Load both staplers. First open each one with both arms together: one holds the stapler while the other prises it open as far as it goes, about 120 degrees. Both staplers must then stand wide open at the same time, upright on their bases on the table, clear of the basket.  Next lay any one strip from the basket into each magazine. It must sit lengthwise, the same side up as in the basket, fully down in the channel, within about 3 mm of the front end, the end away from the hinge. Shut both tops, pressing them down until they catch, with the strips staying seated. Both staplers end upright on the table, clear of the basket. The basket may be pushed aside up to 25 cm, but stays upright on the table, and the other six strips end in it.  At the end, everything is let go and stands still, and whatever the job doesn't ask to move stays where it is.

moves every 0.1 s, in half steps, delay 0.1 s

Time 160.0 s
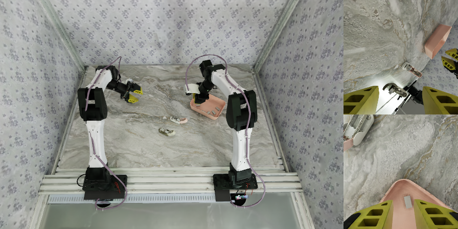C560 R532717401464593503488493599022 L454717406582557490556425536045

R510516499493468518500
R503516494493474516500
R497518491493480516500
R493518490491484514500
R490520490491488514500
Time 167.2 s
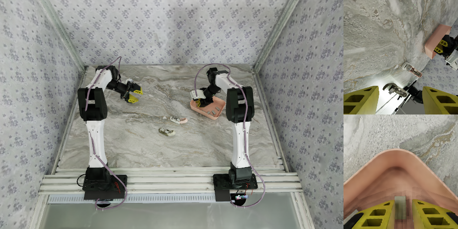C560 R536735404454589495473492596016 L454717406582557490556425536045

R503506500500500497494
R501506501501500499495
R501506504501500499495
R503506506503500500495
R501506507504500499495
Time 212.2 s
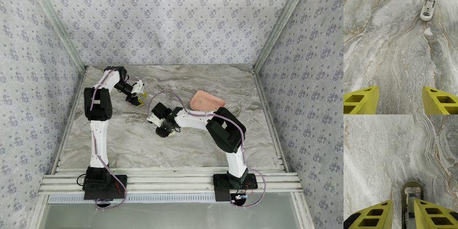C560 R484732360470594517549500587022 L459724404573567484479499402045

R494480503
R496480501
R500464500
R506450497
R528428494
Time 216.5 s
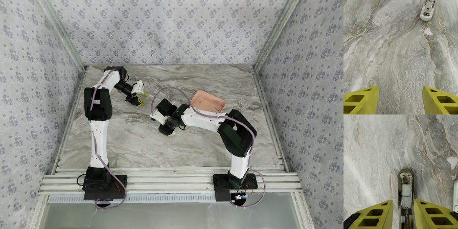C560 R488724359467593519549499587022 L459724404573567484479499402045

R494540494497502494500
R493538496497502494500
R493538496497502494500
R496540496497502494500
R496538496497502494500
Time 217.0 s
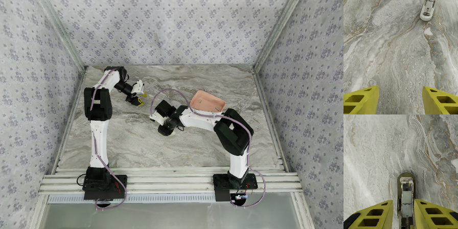C560 R487727360468593519549499587022 L459724404573567484479499402045

R497534494497502494500
R499534493497502494500
R500530492497502494500
R500528492497502494500
R500528492497502494500
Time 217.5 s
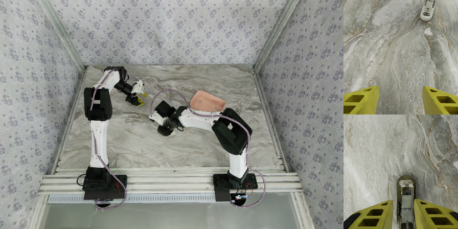C560 R486728360467592520550499587022 L459724404573567484479499402045

R500528492496500493500
R501524490497500494500
R503514494
R503504497
R503502500
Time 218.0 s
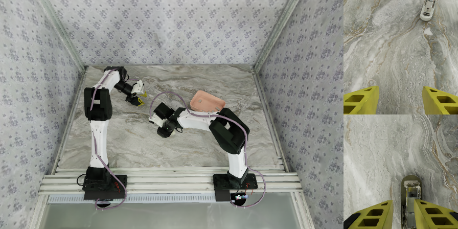C560 R486731359468593518549500587022 L459724404573567484479499402045

R504502499
R504502499
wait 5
R500500500
R497500500
R496500501
R493500501
R490498501
R489498503
R486496506
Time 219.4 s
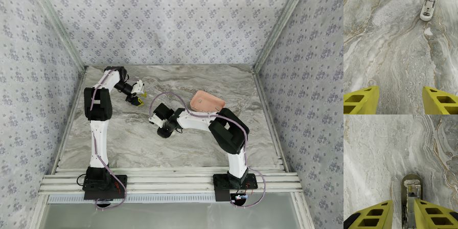C560 R486732359470593518549499587022 L459724404573567484479499402045

R484494507
R482490510
R482490510
R483490508
R486488508
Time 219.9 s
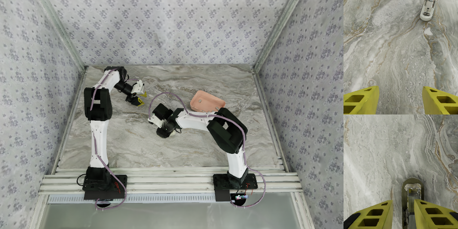C560 R484732359469593518549499587022 L459724404573567484479499402045

R487488507
R487488507
R489488506
R491488506
R491488506
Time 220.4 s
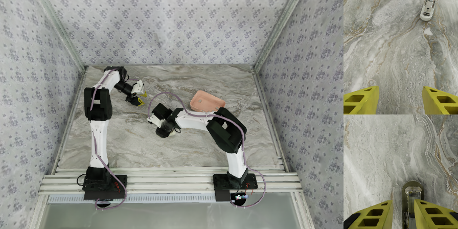C560 R484732360469593518549499587022 L459724404573567484479499402045

R491488506
R493490504
R496494501
hold
hold
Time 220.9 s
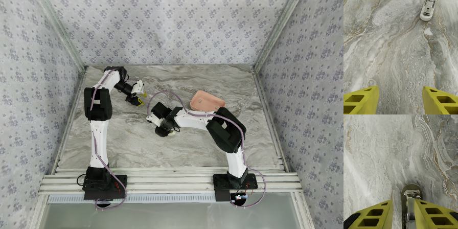C560 R483731360469593518550499587022 L459724404573567484479499402045

hold
R497498500
hold
R497496500
R499496501
R499496501
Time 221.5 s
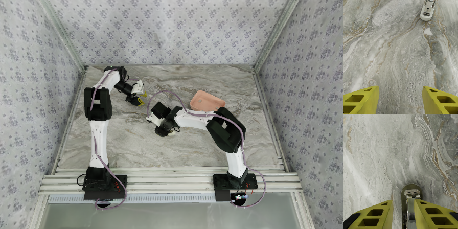C560 R483731360470593518550499587022 L459724404573567484479499402045

R499494501
R499494501
R497492503
R497492503
R497492503
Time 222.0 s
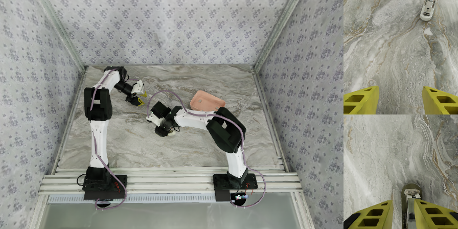C560 R483730360470594518550499587022 L459724404573567484479499402045

R499492501
R499492501
R499490501
R497488503
R497484503
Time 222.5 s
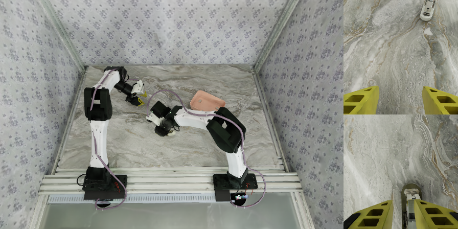C560 R483730360470594518550499587022 L459724404573567484479499402045

R497482503
R499482501
R499484501
R499484501
R497484503
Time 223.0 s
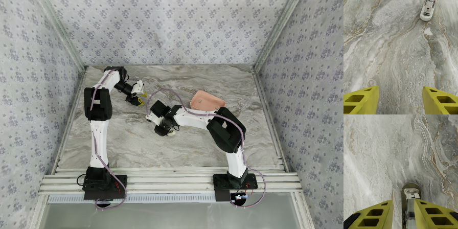C560 R483729360471594517550500587022 L459724404573567484479499402045

R496484501
R496486501
R496486501
R497486503
R497486503
R497486503
R497488503
R497488503
R497488503
R497488503
R497490503
R499494501
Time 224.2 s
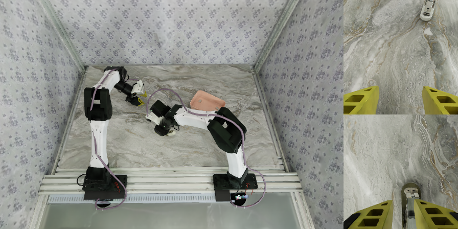C560 R483728361470594518550499587022 L459724404573567484479499402045

hold
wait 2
R500490500 L504500490500502500500
R500480500 L509500480499504501500
R504456499 L519498453500512500500
R510436496501500504500 L529488438504518501500
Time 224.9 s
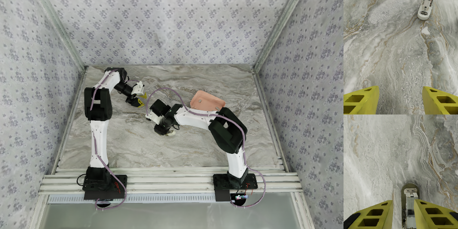C560 R482725361469593519550499587022 L459727400572566481479494402045

R523432489503500509495 L540476427511524500500
R535440485506502511495 L544464428518528499500
R541456482503500511490 L540464435521528499500
R554486475503500514491 L536472437518526499500
R558502476506500520493 L534478432516526499500
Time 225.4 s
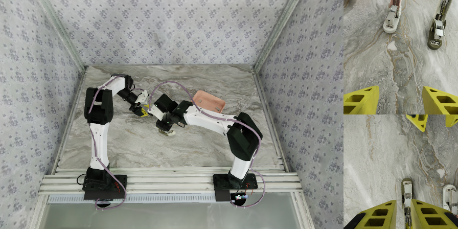C560 R486709358460588525550498587009 L467726384569565469465492406045

R558506479508500523495 L533482434516526499500
R551500483517498531495 L537490435517526500500
R548496489525496540500 L541496437517524500500
R533500493522494534500 L530498456517518500500
R527508496524494533500 L526506472517514500500
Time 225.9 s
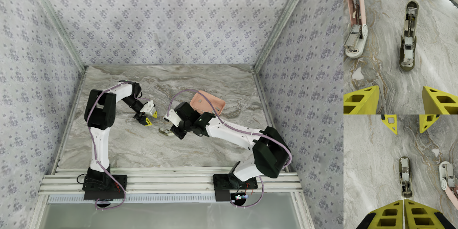C560 R502710351449580531553500585000 L475727368564564459452492412045

R520512500525492534500 L523512486516508499500
R523538497521494530505 L518514493514506500500
R516548501518494524500 L517508497514504500500
R493550510515492518500 L513498504514502500500
R486548514514494514500 L506494506511500500500
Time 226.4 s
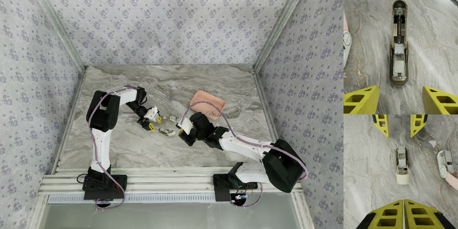C560 R508717349439571537552500585000 L478731365563565459449495414045

R484548515511494511500 L503488509510500501500
R490536510508496509500 L503486509508500500500
R493532507507496507500 L503486506508500500500
R494528508507496507500 L503486506508502500500
R497538503504496504500 L501486504508502500500
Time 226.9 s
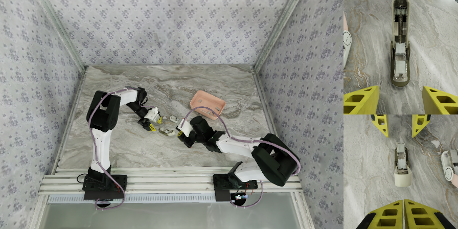C560 R506722350436566539552499586000 L478731365564566460449497414045

R500540500 L500490503507502501500
R503538500
R501530501
R503532500 L499504499
R504532499 L499504499
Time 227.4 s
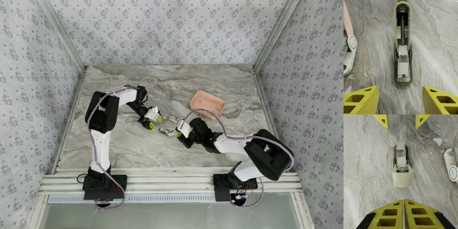C560 R506726351436566539551499586000 L479729366563567462449499414045

R506532497
R507530496
R506524497
R506522497
R507522496
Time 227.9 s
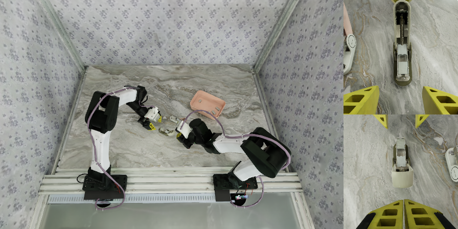C560 R505727351435565540551499586000 L478729366563567462449499414045

R507524496
R506520494
R501508499
R496498501
R497496503
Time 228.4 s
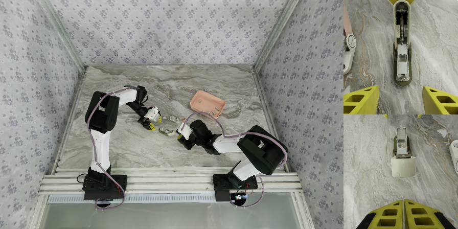C560 R506730350435566538550499586000 L478729366563567462449499414045

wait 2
R501504499
R501504499
R501504499
R501502499
hold
R500500500 L503510497
L504518496499498499500
R497496503 L511530489499496499500
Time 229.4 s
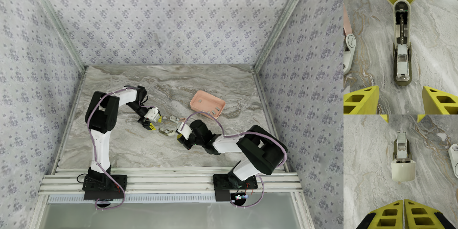C560 R506730351435565539550499587000 L479730365563568462449499414045

R493492504 L518540487499494499500
R490490507 L528534486501494499500
R486488508500498497500 L537522492503494497500
R486486511 L534508500503494497500
R486486511 L528498506503494494500
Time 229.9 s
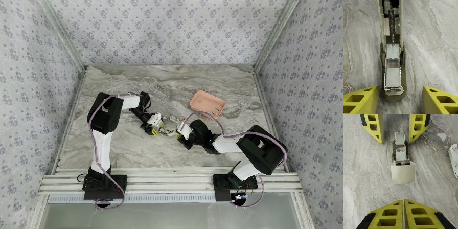C560 R506730351435565539550499587000 L483737360562568461450497414045

R489490508 L517496509501496496495
R493494504 L508494506501496496495
R493494504 L507494504501498499490
R493492507 L506494503500498497490
R491492506 L504494501500498497490
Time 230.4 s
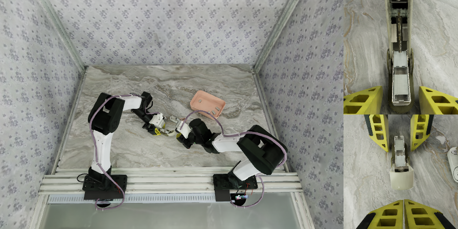C560 R505729352435566538550499587000 L484737361564568463451498413032

R493494507 L503494503500498497490
R496498501 L501494501500498497490
L501494501500498497490
L501494501500500497495
L501494501500500500495
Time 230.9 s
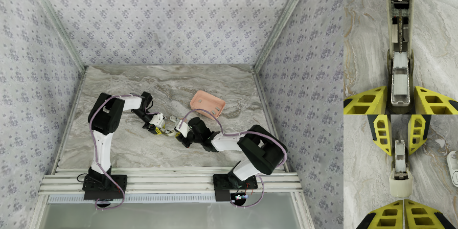C560 R504728352435566538549499587000 L484737361564568463451499413027

R496496504 L501496501500500500495
R493492507 L501496501500500500505
R483482511 L501494501
R476476515 L501496501
R470474518 L501496501
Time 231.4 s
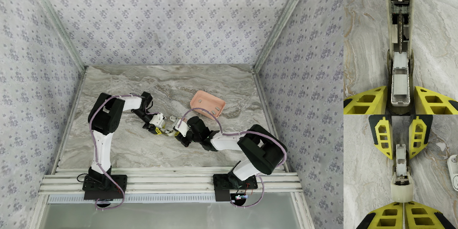C560 R502726353434566537548498587000 L484737361564568463451499413027

R467478521 L501496501
R467486521 L501496501
R467494521 L501496501
R474500517497506500500 L501496501
R483502514496506501500 L501496501
